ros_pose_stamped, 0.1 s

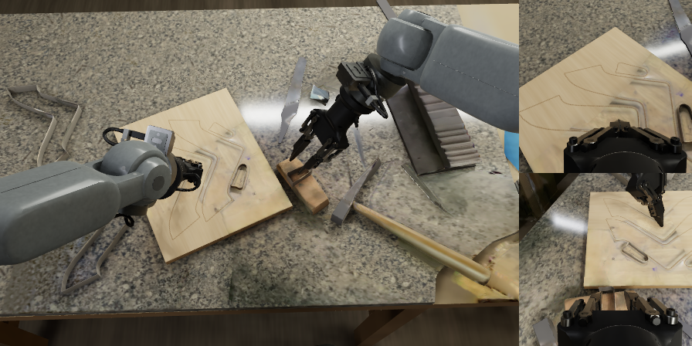R 536 -131 73, -15 55 -82, 96 27 0, 35. L 600 68 26, 51 -26 -82, -45 -89 0, 0. Camera 119 26 856, 46 -9 -88, -19 -98 0
right_pose: {position: {x: 0.5361, y: -0.1315, z: 0.0731}, orientation: {x: -0.578, y: -0.760, z: -0.181, w: 0.235}}
right_gripper: {position: 0.0347}
left_pose: {position: {x: 0.6004, y: 0.0682, z: 0.0264}, orientation: {x: 0.927, y: -0.223, z: 0.293, w: 0.070}}
left_gripper: {position: 0.0000}

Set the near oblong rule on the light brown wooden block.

right_pose: {position: {x: 0.5381, y: -0.0947, z: 0.0808}, orientation: {x: -0.671, y: -0.678, z: -0.214, w: 0.211}}
right_gripper: {position: 0.0543}
left_pose: {position: {x: 0.6003, y: 0.0682, z: 0.0263}, orientation: {x: 0.927, y: -0.223, z: 0.292, w: 0.070}}
